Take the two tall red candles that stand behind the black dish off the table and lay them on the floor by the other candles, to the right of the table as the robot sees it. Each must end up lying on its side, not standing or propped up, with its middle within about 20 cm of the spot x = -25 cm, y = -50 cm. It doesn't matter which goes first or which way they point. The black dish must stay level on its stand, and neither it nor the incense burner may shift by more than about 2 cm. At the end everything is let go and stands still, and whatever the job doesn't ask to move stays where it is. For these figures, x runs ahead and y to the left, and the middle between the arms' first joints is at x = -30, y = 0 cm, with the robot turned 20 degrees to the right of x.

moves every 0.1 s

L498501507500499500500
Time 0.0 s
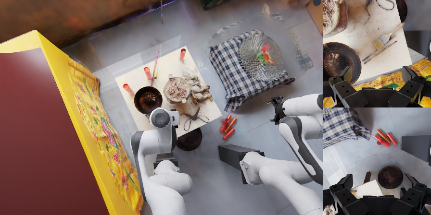C583 R654748276498600500507500400085e667663158 L501746261499600501512501401085e515663143

L496502515500498500500
L492506532500496500500
L488509547499493500500
L482514565498490499500
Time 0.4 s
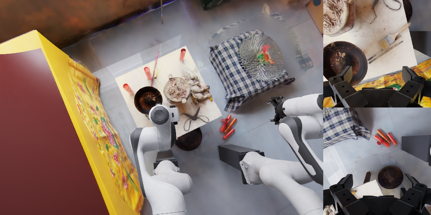C583 R654748276498600500507500400085e667663158 L500745266499600504514504401085e515661146

L478518579497489499500
L476521589496488499500
L476523594495487499500
L476524596495487499500
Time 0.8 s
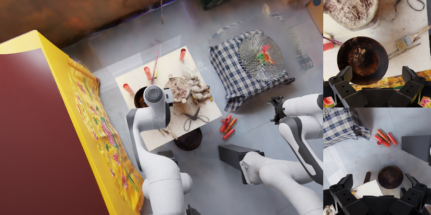C583 R654748276498600500507500400085e667663158 L494749290499600503525503403085e512655172

L476523597496487499500
L475523596497487499500
L475522596497487498500
L475526595498488498500
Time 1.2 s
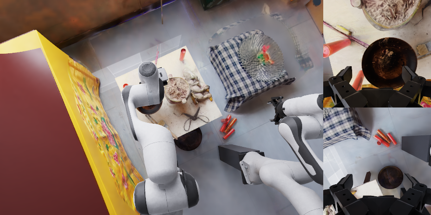C583 R654748276498600500507500400085e667663158 L488753312499600502534502406085e508656196

L476529594498489498500
L480532583497492498500
L484532573497494498500
L489528556496496498500
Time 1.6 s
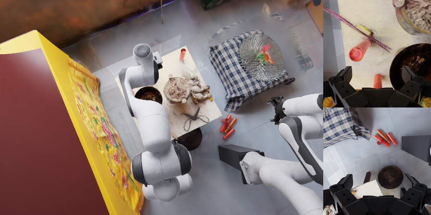C583 R654748276498600500507500400085e667663158 L480761337498600502541503409085e504666220

L492523543497496498500
L495515530497497498500
L496510520498497498500
L498505512498498498500
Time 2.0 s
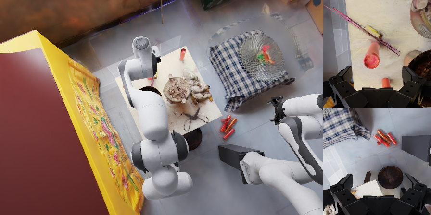C583 R654748276498600500507500400085e667663158 L478766345498600501542502409085e502672230

L499504507498498498500
L499503503498498498500
L500503502498498498500
L500504501498498498500
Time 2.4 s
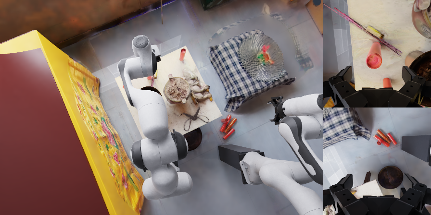C583 R654748276498600500507500400085e667663158 L478766346498600501542502409085e502673231

L500505501498498498500
L500505502498498498500
L500504502
L500502502
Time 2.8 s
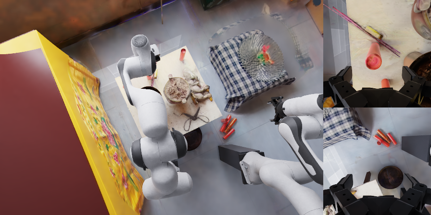C583 R654748276498600500507500400085e667663158 L478767346500600499544499410085e501674232

hold
hold
L500498499
L500498499
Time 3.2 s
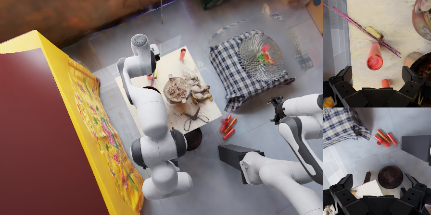C583 R654748276498600500507500400085e667663158 L478767347500600499544499410085e501675233

hold
L500499498
L500500498
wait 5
L501500498
L501500498
L501500498
L501500498
L500506500
L500512501
L499529504
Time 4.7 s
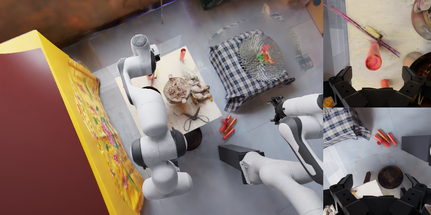C583 R654748276498600500507500400085e667663158 L478768346500600498544498410085e501675233

L498545507
L498549510502500500494
L498547510502500500494
L498537510502500500493
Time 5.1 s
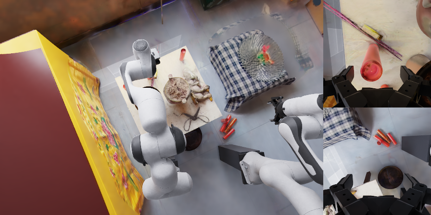C583 R654748276498600500507500400085e667663158 L478780346501600497544497410078e501678235

L498526509
L498516509503500500495
L498510509
L498507508
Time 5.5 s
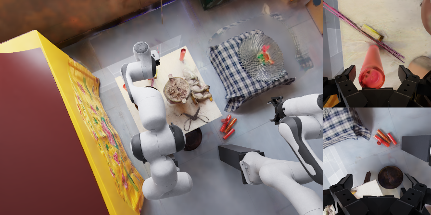C583 R654748276498600500507500400085e667663158 L478785346501600498544498410073e500680237

L498506508
L498505508502501500460
L498505508502501500460
L498505508502501500460
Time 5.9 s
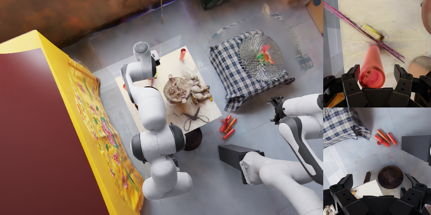C583 R654748276498600500507500400085e667663158 L478785346501600498544498410059e500680237

L498505508502501500460
L499505507502501500460
L499504505501501500461
L500504504501501500465
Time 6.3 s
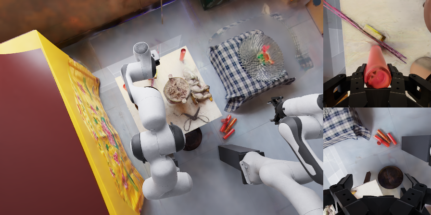C583 R654748276498600500507500400085e667663158 L478785347500600499544499410035e500680237

L500504504501501500465
L500504504501501500465
L500504504
L500504503
L500504503
L500504503
L500496503
L500487503
L500469503502500496490
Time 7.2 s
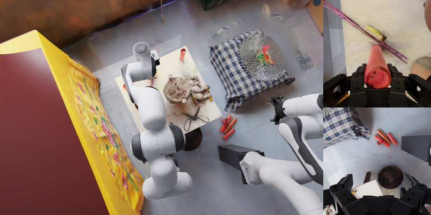C583 R654748276498600500507500400085e667663158 L478785348501600500544500410035e500680237

L501451503504500492490
L501436501508499483490
L502426496511499476490
L503423492514498471490
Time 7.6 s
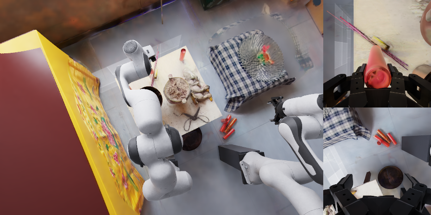C583 R654748276498600500507500400085e667663158 L477772352517598511547502412035e497677233

L503424488515499469490
L509429484515499468490
L515433481515500468490
L526436477515501468490
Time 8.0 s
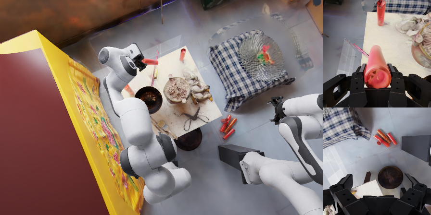C583 R654748276498600500507500400085e667663158 L476753352546584529551502414035e491672225

L534438472515502468490
L552446460513504470490
L567454449512506472490
L580472439509507480490
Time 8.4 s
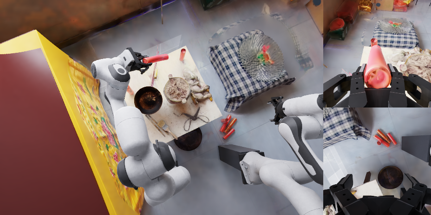C583 R654748276498600500507500400085e667663158 L487741347569560540550500413035e491666217

L587486432506508487490
R497502502500499503500 L589497428503508492490
R494505504499499506500 L589501426502508495490
R487510508498498513500 L586503426502508497490
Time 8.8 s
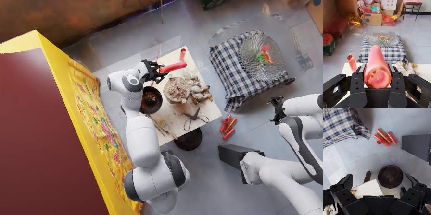C583 R654748276496600500507500400085e667662159 L511741333578550537543498410035e500660207

R481516512497496519500 L583505428502507498490
R475523517496495525500 L581506429502506498490
R471528521494494529500 L580506430502506498490
R469531524494493532500 L579508430503506498490
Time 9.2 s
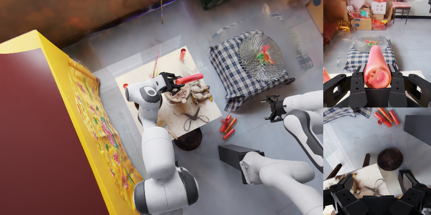C583 R646753279472596496511499401085e671660167 L535745317582547532537498407035e509656196

R468532526494492532500 L578510431503506498490
R469531528494492532500 L576514433503506499490
R469531530494493532500 L574519434502506499490
R469531530494493532500 L572525436502505500490
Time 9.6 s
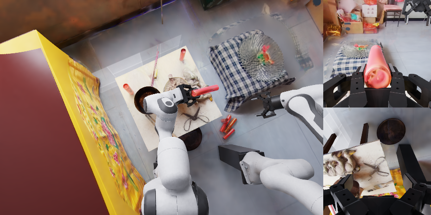C583 R636760285442581489518499402085e674656185 L558751302585544528532498405035e516655188

R470531529494492532500 L569530438502504500490
R473528527494492528500 L560530445502504500490
R477526526495492525500 L551527451502504501490
R482521522496493519500 L537519463502503501490
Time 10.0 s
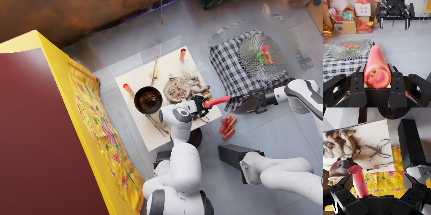C583 R628767290423561481523499403085e669655207 L576762288586544525529499404035e520655184

R486516519497494516500 L528513472
R491511514498496511500 L519506481
R493506511499497509500 L514502486
R496502507500498506500 L509499490
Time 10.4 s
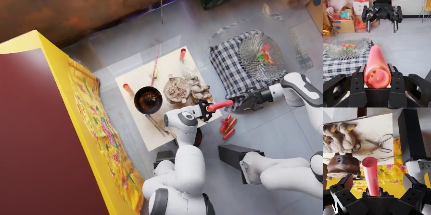C583 R625771293418553477527498404085e664658219 L582766284586545526529499404035e521655184

R498500505500499505500 L506498492
R499499503501499504500 L505497493
R499498503501499503500 L505497493
R499498502500499503500 L506496493
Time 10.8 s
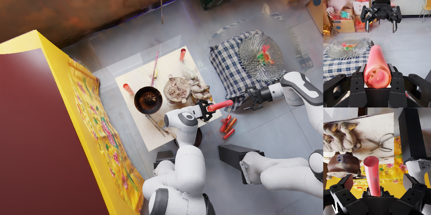C583 R625771293418552476527499404085e663658221 L582766284586545526529500404035e521655184

R499499502500499503500 L506496493
L505496493
R500501501 L503496494
L501496496
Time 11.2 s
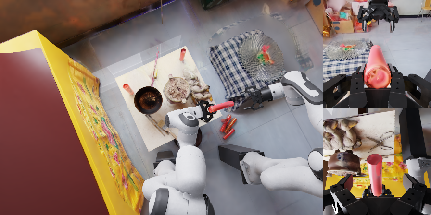C583 R625771294417550476527500404085e663658222 L583766283586545525528500404035e521655184

L500496497
L500496498
L500497498
L499498499
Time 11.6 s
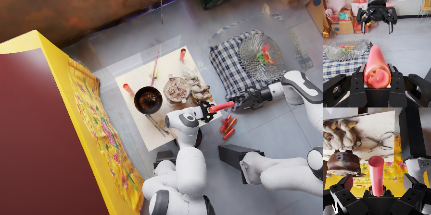C583 R625771294417550476528500404085e663659222 L583765282586544525528501404035e521655182

hold
hold
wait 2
R495502499
R490505498
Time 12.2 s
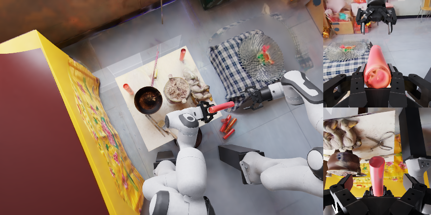C583 R625771294417550476528500404085e663659223 L583765282586544525527501404035e522655182

R476514495
R464522491
R463527490500500499493
R467527489500500498493
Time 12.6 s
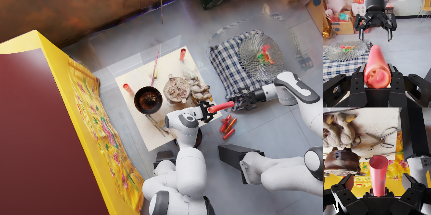C583 R616774292416548475528499404080e660659224 L583765282586544525528501404035e522655182

R477523491501500498493
R485518494
R491513496502501498495
R494511497502502498500
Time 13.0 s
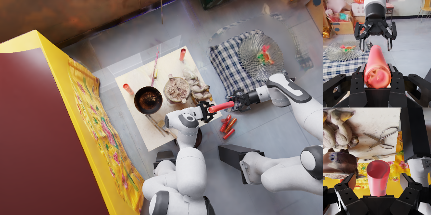C583 R610778291416548474529499404074e658660225 L583765282586544525528501404035e522655182

R496509498501502498493
R497508497
R498508497501501498495
R498508498
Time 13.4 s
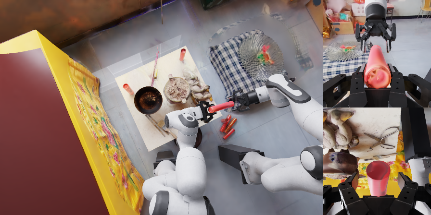C583 R610778291416548475528499404067e658660225 L583765282586544525528501404035e522655182

R499507498
R499507498
R499506498
R499504498
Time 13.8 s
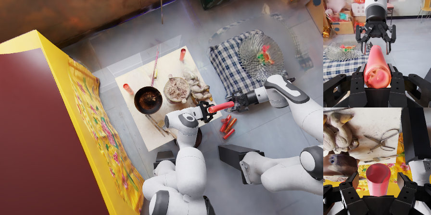C583 R609780290417549475528499404066e658660225 L583765282586544525528500404035e521655182

hold
hold
R502498501
R502497501
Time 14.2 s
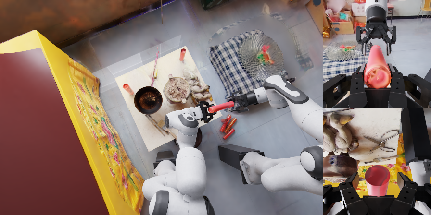C583 R609781290417550476527499404066e657660225 L583765282586544525528500404035e521655182

R501497500
R500498500
R499498499
R499498499
R499498499
R500498500
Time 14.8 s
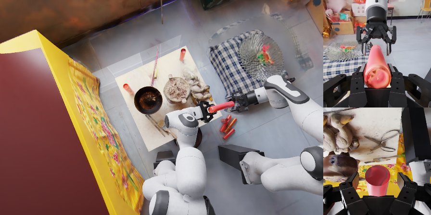C583 R609780290417550476527500404066e658660225 L583765282586544525528500404035e521655182

hold
hold
hold
R501500499500500500460
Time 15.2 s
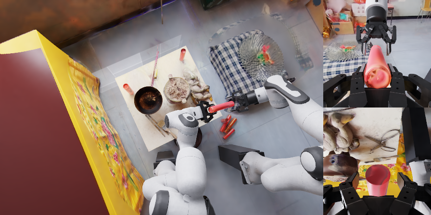C583 R609780290417550476527500404064e658660225 L583765282586544525528500404035e521655182

R501500499500500500460
R501500499500500500460
R500500499500500500460
R500500499500500500460
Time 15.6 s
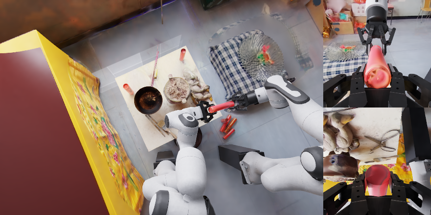C583 R609780290417550476527500404035e658660225 L583765282586544525528500404035e521655182

R500500499500500500465
R500500499500500500465
R500500499500499500465
hold
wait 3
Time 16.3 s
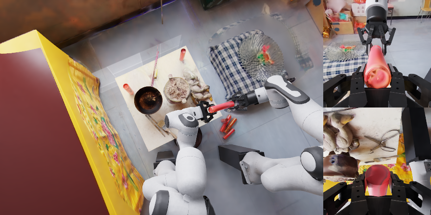C583 R609780290416550476527500404035e658660225 L583765282586544525528500404035e521655182

L500500500500500500520
L500500500500500500520
L500500500500500500520
L500501499500500500512
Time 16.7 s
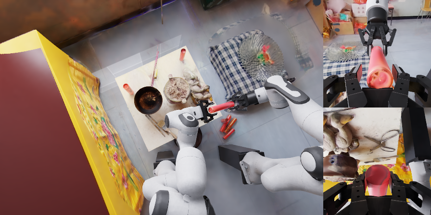C583 R609780290417550476528500404035e658660225 L583764283586544525528501404054e521655182

L500502498
L500503498
L499503498
L499502498
R499499501 L499502499
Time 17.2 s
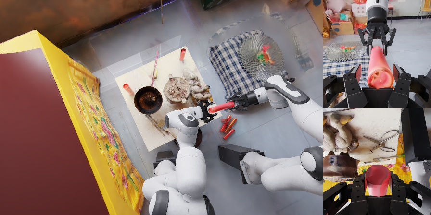C583 R610780290417550476528500404035e658660225 L583765282586544525528500404055e521655182

R499499501
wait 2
R507503503 L494498498500500500530
R514507505 L489495497500500500530
R529518505500499499490 L478489494500500500526
